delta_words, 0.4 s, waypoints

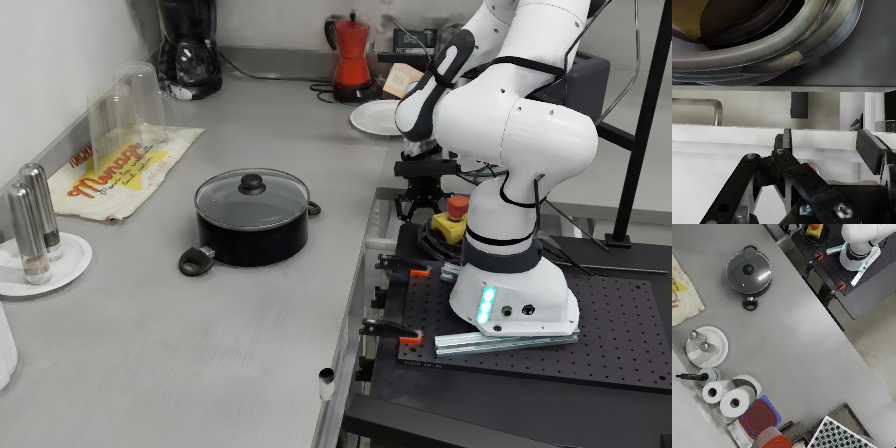R 202 964 1485, 4 90 -43, -98 11 14, 58. Camera 947, 0 53 85, 100 0 0

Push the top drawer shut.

R left 5 down 22 near 33 tipnear 6 ccw 2 open 1
